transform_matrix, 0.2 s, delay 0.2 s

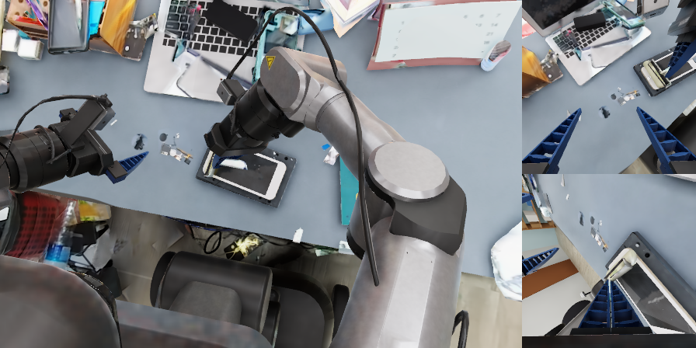R 265 37 57, -45 56 -70, 29 -65 -71, 2. L 287 213 98, 46 -36 -81, -61 -79 0, 100. Camera 183 -169 863, 9 15 -98, 17 -98 -13
right matrix: 0.844 0.286 -0.453 0.265 0.519 -0.649 0.557 0.037 -0.134 -0.705 -0.696 0.057; gripper: 0.002
left matrix: 0.640 -0.614 0.462 0.287 -0.499 -0.790 -0.357 0.213 0.584 -0.002 -0.812 0.098; gripper: 0.100

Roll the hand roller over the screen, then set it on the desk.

right matrix: 0.843 0.288 -0.455 0.263 0.517 -0.667 0.537 0.019 -0.149 -0.688 -0.710 0.051; gripper: 0.000
left matrix: 0.639 -0.615 0.462 0.287 -0.501 -0.789 -0.357 0.214 0.584 -0.003 -0.812 0.098; gripper: 0.101
